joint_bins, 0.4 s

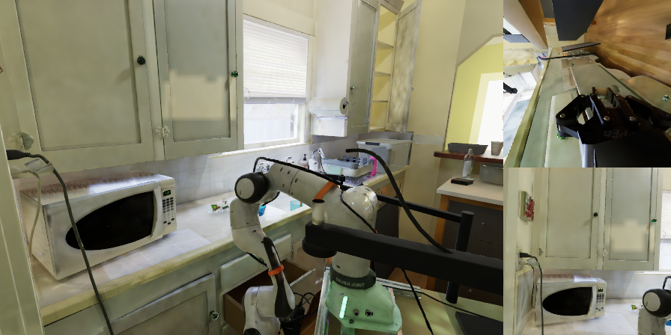R joints -12 72 16 -128 -91 93 116, 223 -164 -265, -12 -94 -31, 14 29 -95, 32. Camera 8 795 549, 37 -90 -21, -93 -38 0

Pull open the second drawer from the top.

129 131 130 128 135 127 131 0
